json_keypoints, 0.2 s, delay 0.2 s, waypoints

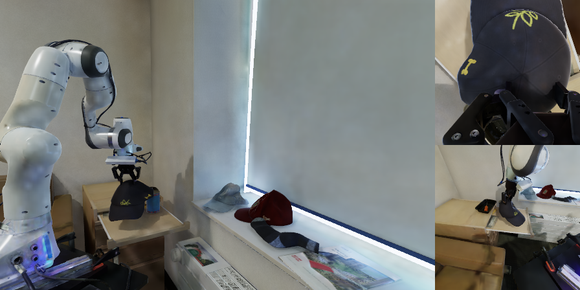R 551 172 152, 15 8 -99, -47 89 0, 54. Camera -405 -812 516, 89 44 -11, 45 -89 2
{"arm": {"points": [533.4, 163.1, 270.4, 568.2, 139.5, 152.0, 533.6, 205.4, 152.1]}}

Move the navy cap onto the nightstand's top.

{"arm": {"points": [540.5, 176.1, 273.4, 566.8, 170.7, 155.2, 550.3, 201.2, 155.2]}}
